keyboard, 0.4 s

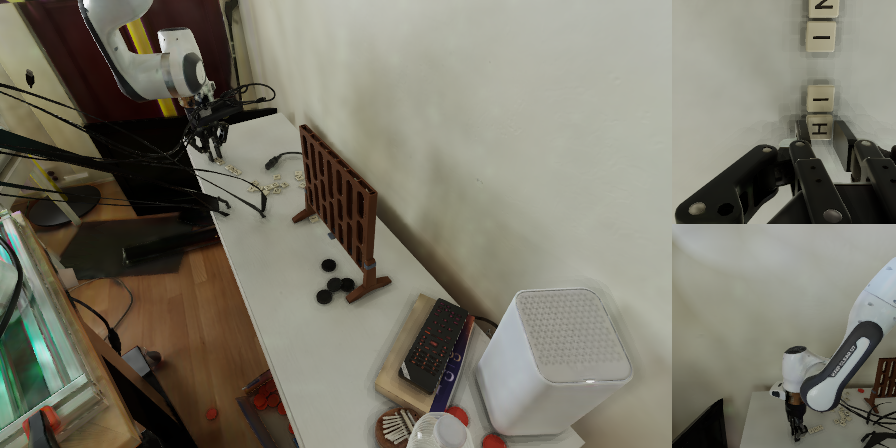R -388 552 890, 0 100 -1, -68 0 -73, 25. Camera 568, -2 69 72, 100 3 0

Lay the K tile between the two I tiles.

> d12 r28 s7 e2 z7
